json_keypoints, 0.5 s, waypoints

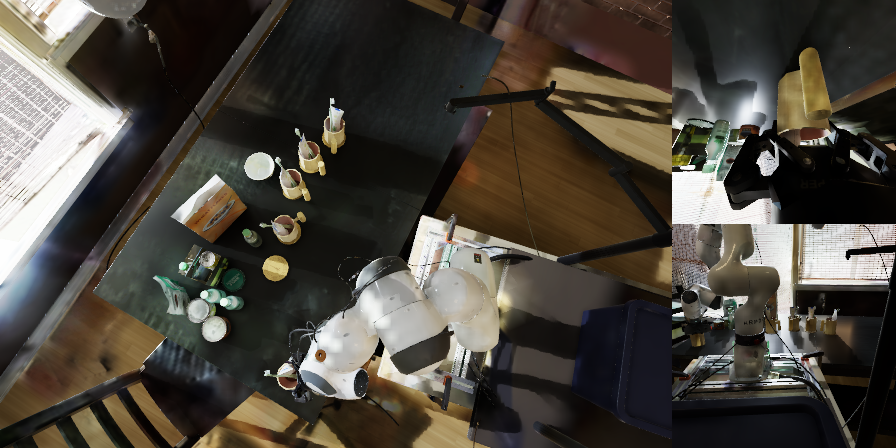R 404 388 84, 60 27 -75, -42 91 0, 81. Camera 321 139 1337, 8 -23 -97, -95 -32 0
{"arm": {"points": [331.9, 355.6, 173.8, 425.5, 342.5, 84.3, 383.5, 434.4, 83.9]}}

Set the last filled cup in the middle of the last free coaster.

{"arm": {"points": [367.9, 285.6, 231.5, 453.5, 280.0, 142.3, 435.7, 337.8, 142.1]}}
